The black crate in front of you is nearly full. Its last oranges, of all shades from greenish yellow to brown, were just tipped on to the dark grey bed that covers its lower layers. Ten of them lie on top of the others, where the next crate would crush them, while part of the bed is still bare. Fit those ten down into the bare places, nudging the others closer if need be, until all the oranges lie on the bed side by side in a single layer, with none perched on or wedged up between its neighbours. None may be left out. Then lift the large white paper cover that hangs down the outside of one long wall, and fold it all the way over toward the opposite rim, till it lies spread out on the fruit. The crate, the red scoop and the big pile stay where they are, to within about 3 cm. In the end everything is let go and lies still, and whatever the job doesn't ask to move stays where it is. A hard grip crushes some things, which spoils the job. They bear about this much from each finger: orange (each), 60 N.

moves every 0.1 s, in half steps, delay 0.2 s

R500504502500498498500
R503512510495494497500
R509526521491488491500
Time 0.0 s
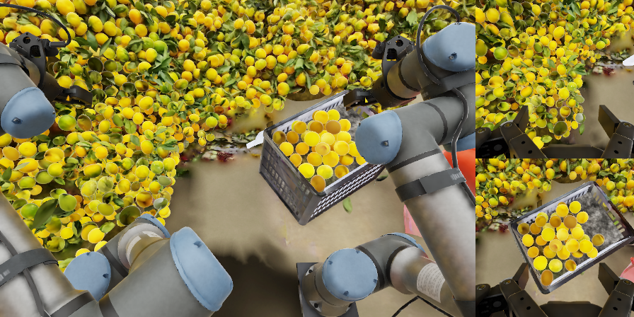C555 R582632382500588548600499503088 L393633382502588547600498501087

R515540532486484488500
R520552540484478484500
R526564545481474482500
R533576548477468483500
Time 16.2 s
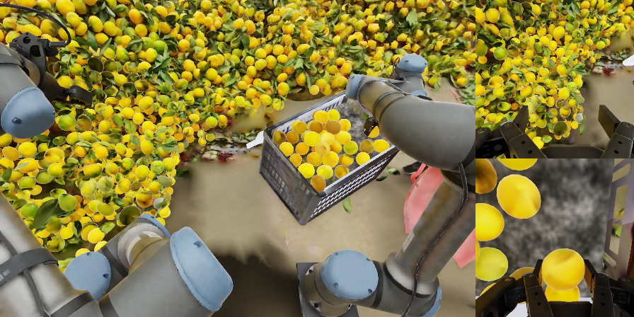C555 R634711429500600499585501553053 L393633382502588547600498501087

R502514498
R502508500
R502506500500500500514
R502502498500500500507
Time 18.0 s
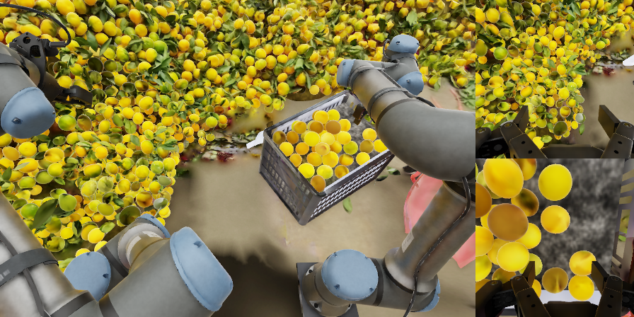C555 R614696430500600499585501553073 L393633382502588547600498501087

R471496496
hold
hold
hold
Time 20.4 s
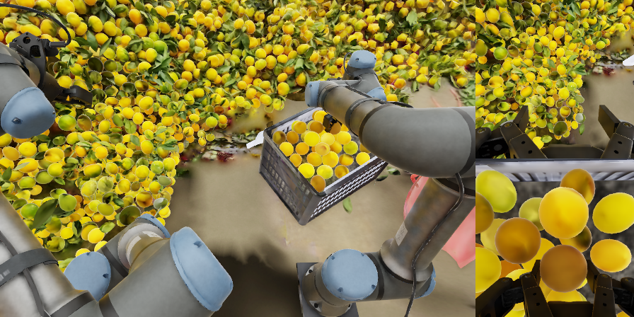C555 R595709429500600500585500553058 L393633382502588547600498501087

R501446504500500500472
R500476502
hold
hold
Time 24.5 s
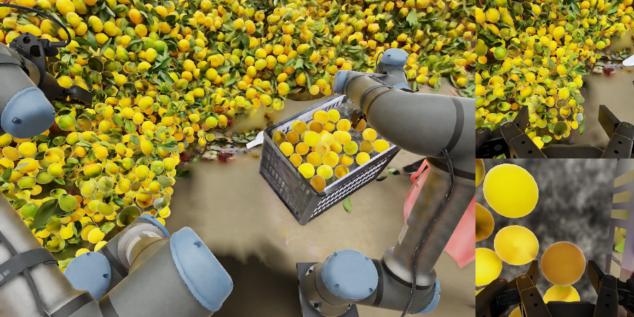C555 R627713442500600499585500552065 L393633382502588547600498501087

R462426503500528500506
R484468502502512500500
hold
hold
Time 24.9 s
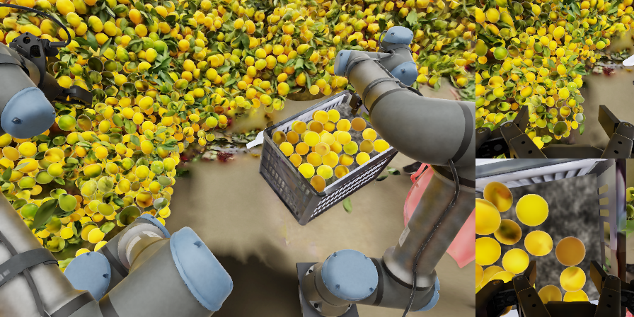C555 R621697442500600499592500540070 L393633382502588547600498501087

hold
hold
R478498503500502500500
R425494510500508500500
R361492515500512500500
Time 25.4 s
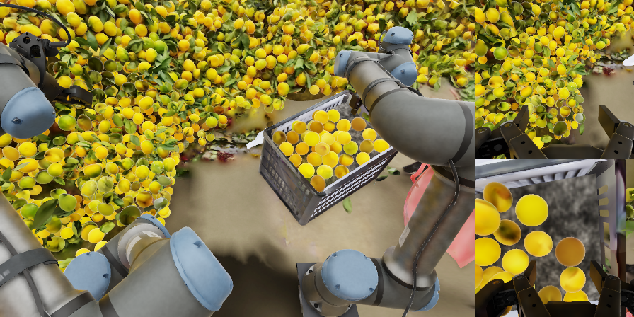C555 R621697442501600500592500540070 L393633382502588547600498501087

R322490513500516502500
R327492504500516502500
R377494499500512500500
R441496498
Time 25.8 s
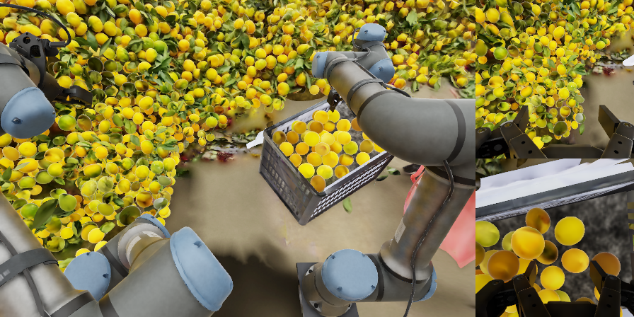C555 R597696444500600500595500532070 L393633382502588547600498501087

R486498500
hold
hold
hold
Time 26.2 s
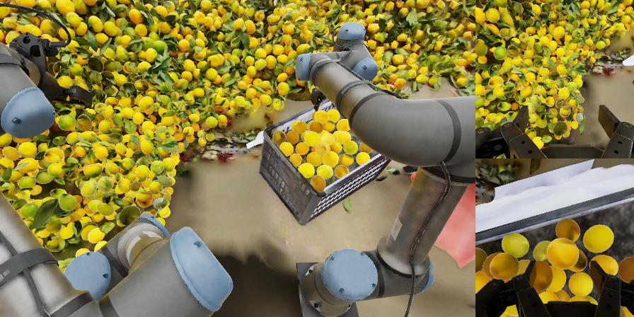C555 R585695444500600500596500529070 L393633382502588547600498501087

R500512500
R502524502
R502534502
R504536499
R502536498
R502536498
R500536500
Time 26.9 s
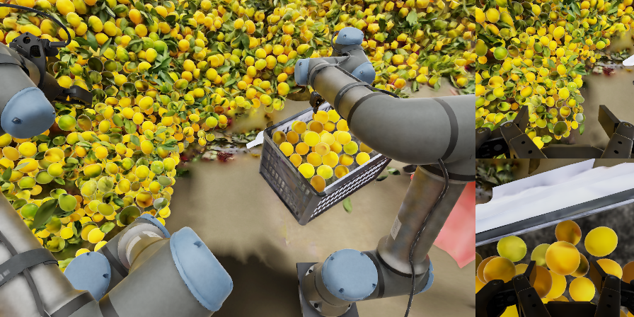C555 R585700444500600500596500529070 L393633382502588547600498501087

R500534500
R502532500
R502530498
R502524498
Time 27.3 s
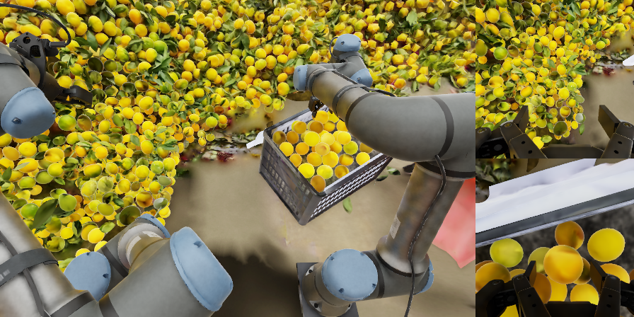C555 R585705444500600500596500529070 L393633382502588547600498501087

R500516498
R500512500
R500506500500500502460
R500504500500500502460
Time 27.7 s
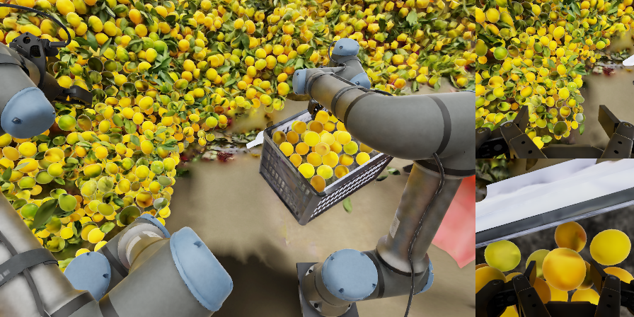C555 R586708444500600500596500529070 L393633382502588547600498501087

R502500498500500502460
R502498498500500500474
R502468498500500500476
R500440498498500500476
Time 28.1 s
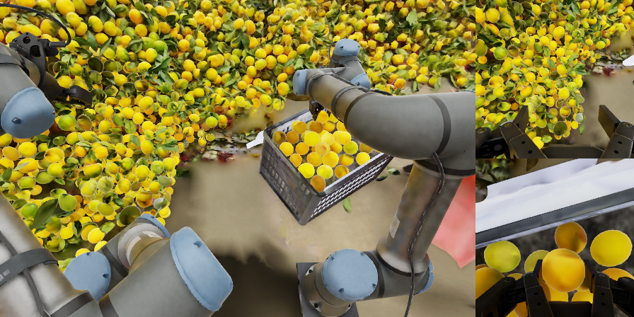C555 R586708444500600500596500529054 L393633382502588547600498501087

R500448502500500500476
R500478502
hold
hold
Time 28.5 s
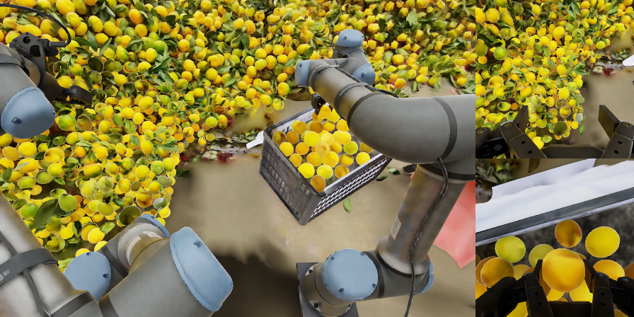C555 R586701444500600500596500529053 L393633382502588547600498501087

hold
R526478525
R551454549
R572438569
R570444565
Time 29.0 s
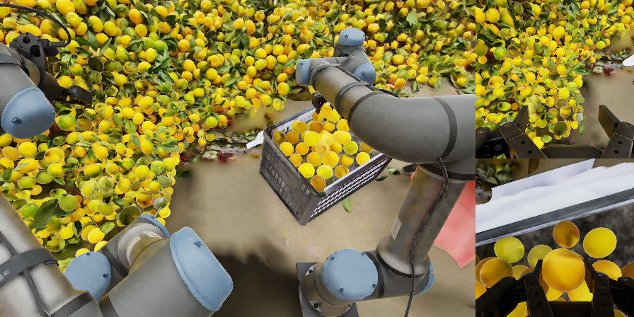C555 R586700445500600500596500529053 L393633382502588547600498501087

R553468549
R535494534
R523512521
R519520520
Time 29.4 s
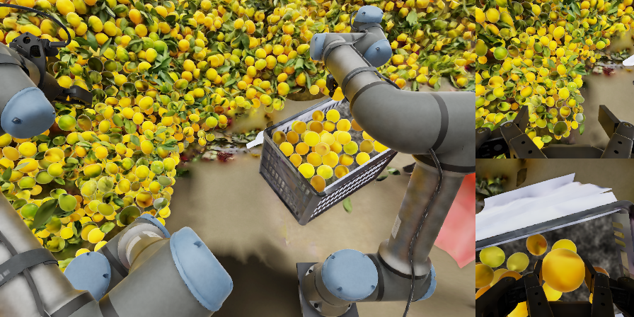C555 R599689457500600501596500529053 L393633382502588547600498501087

R516526514
R514532512
R514530512
R512532514
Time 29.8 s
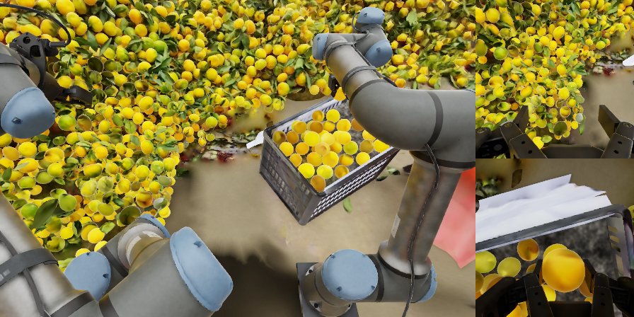C555 R603692460500600500596500529053 L393633382502588547600498501087

R512532514
R514532514
R509522509
R509520509
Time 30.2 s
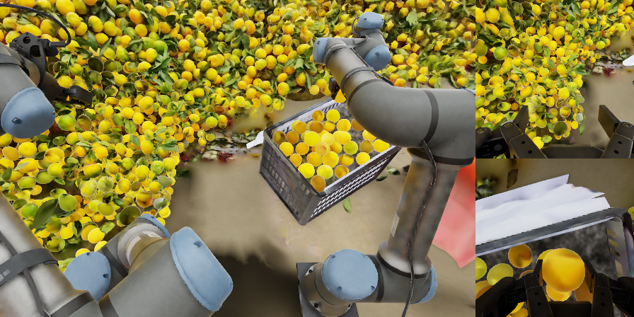C555 R605697463500600500596500529053 L393633382502588547600498501087

R510524511
R514532512
R512532512
R512532512
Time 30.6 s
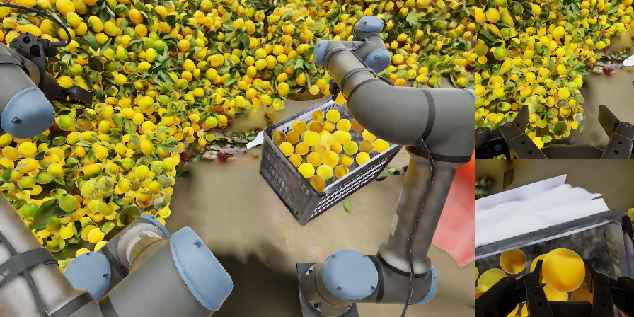C555 R606700464500600500596500529053 L393633382502588547600498501087

R512532514
R514532514
R509522509
R505524503
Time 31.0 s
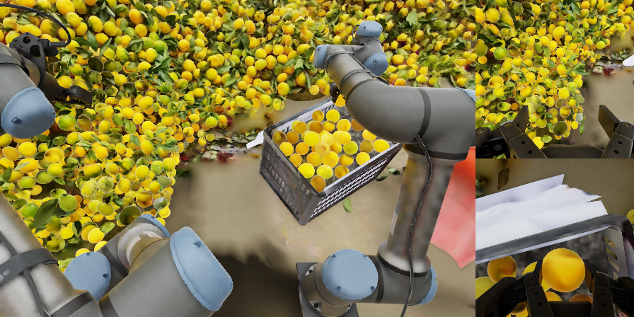C555 R609706466500600500596500529053 L393633382502588547600498501087

R500528500
R500538500
R500538500
R500540500
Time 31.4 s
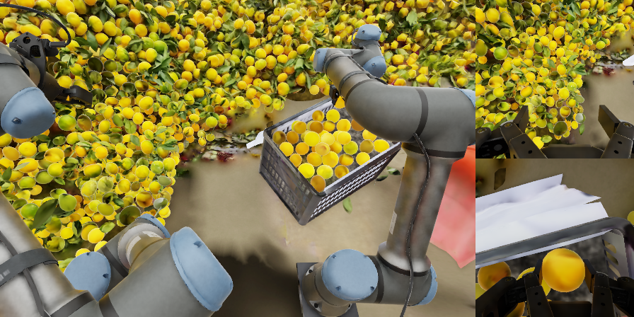C555 R610710467500600501596500529053 L393633382502588547600498501087

R500528498
R500518498
R500512498
R500508500500500500514
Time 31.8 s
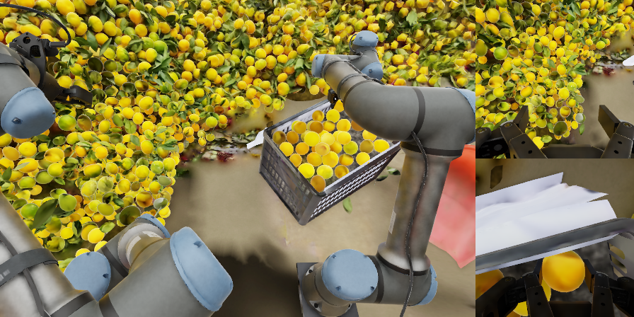C555 R610715467500600500596500529053 L393633382502588547600498501087

R500504500498500500507
R500468500498500500507
R500434500
R485402482500482500506
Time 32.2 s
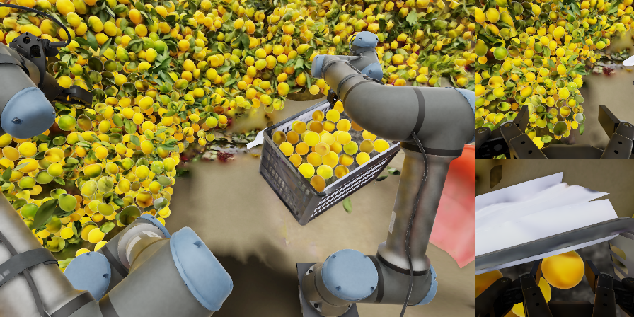C555 R610716467500600501596500529059 L393633382502588547600498501087

R471388468502466500507
R474424471500470500506
R490470487500488500500
R500502500
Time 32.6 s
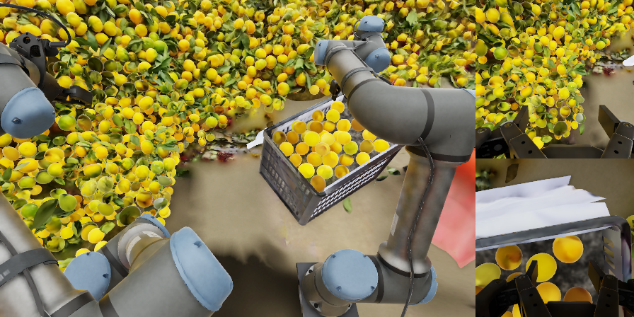C555 R607698464500600500591500540067 L393633382502588547600498501087

R500504500
hold
hold
R484498488
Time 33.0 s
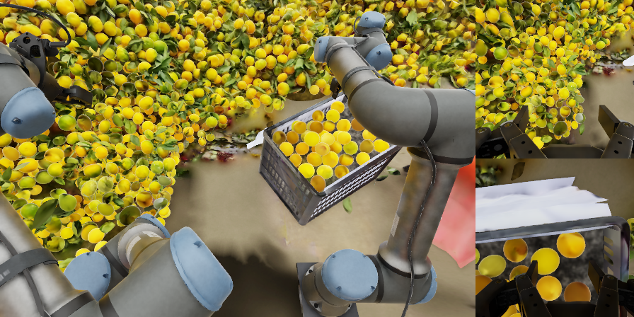C555 R606696463500600500590500543067 L393633382502588547600498501087

R448492457500496500500
R403486411500490500500
R377484374500486500500
R379490355500484500500
R400498364500486500500
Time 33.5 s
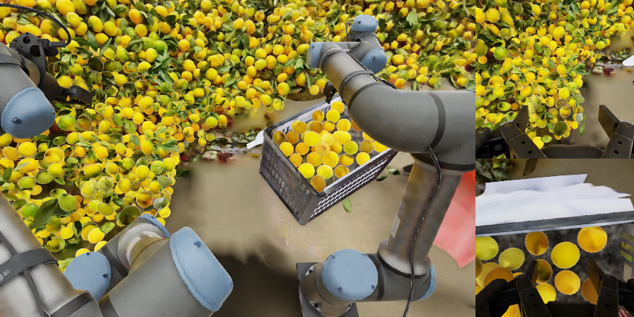C555 R595695453500600500589500546067 L393633382502588547600498501087

R436502404502490500500
R472500455
R495500491
hold
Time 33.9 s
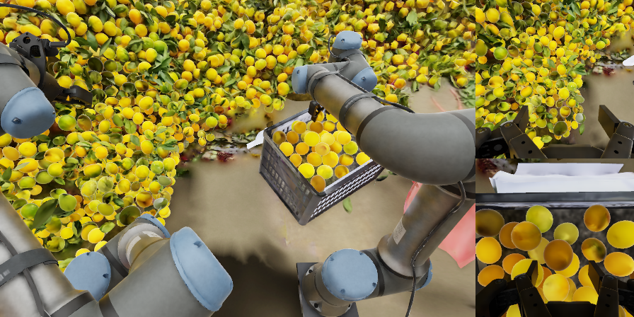C555 R579695431500600500585500553067 L393633382502588547600498501087

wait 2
R500512500
R500524498
R499534496498502498500
R499534496
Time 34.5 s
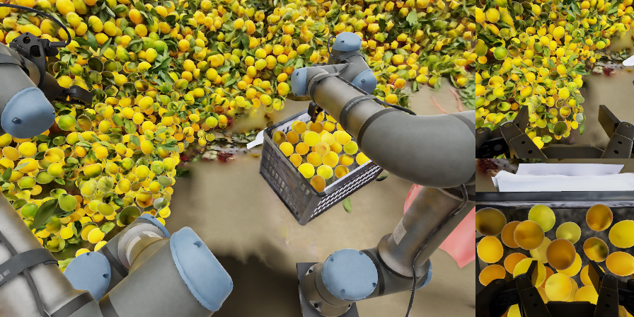C555 R578695431500600500585500553067 L393633382502588547600498501087

R498534498
R498536498
R498534500
R500532498
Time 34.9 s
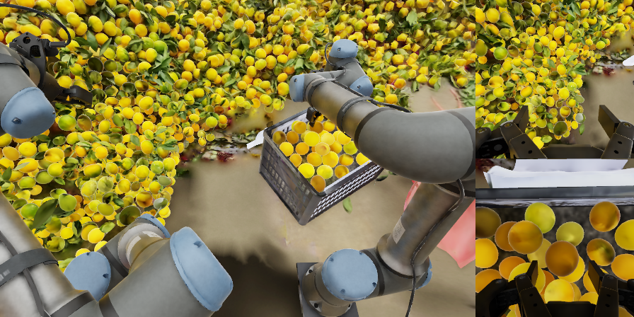C555 R578701430501600500585500552067 L393633382502588547600498501087

R500530498
R500528498
R500520500
R500512500
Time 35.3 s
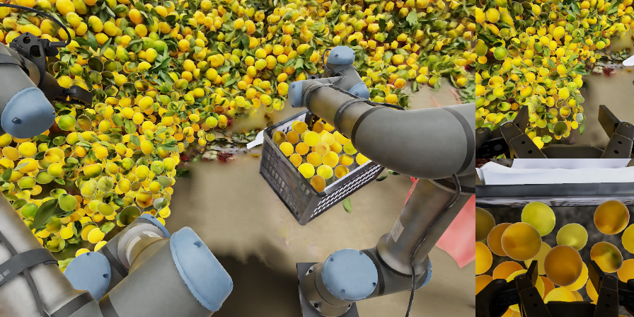C555 R578707430501600500585500552067 L393633382502588547600498501087

R500508498
R500504498500500500463
R500502498500500500463
R500498498500500500464
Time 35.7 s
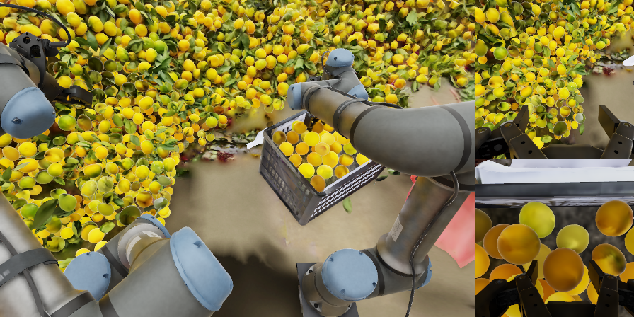C555 R578708431501600500585500552066 L393633382502588547600498501087

R500498498500500500477
R500468498500500500479
R500440498500500500479
R500444500500500500479
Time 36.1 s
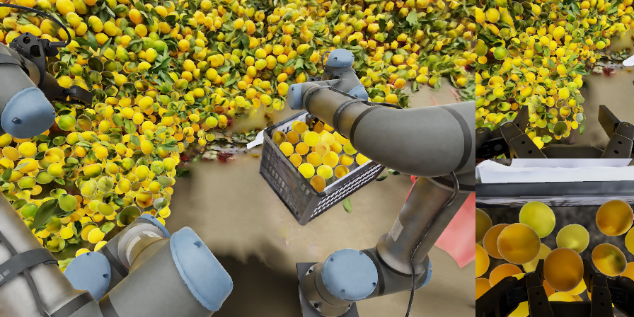C555 R578708430501600500585500552050 L393633382502588547600498501087

R500476502
hold
hold
hold
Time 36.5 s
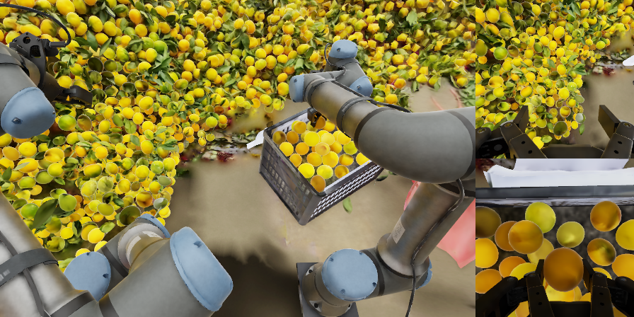C555 R578701430501600499585500552050 L393633382502588547600498501087

hold
R529478518
R560454536
R584438551
R582440549
R582440549
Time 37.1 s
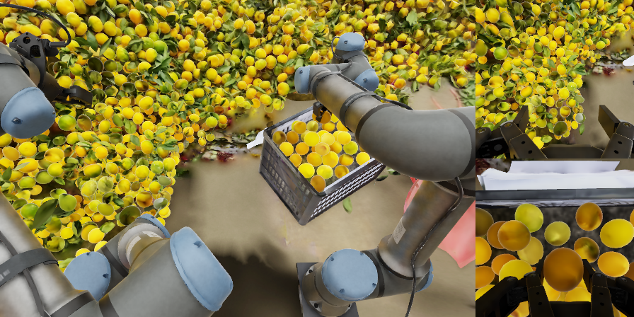C555 R585695435501600500585500552050 L393633382502588547600498501087

R582440549
R562464538
R542490524
R526510515
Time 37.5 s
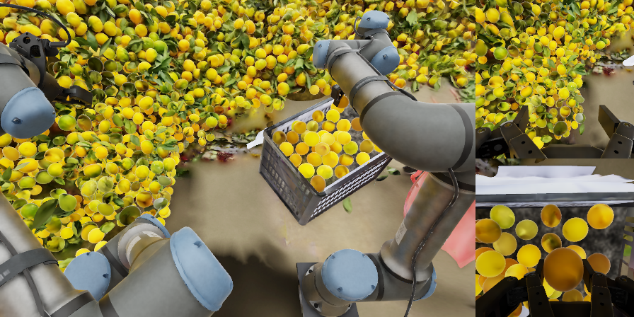C555 R598686443501600500585500552050 L393633382502588547600498501087

R522516513
R518522512
R514528510
R515530508
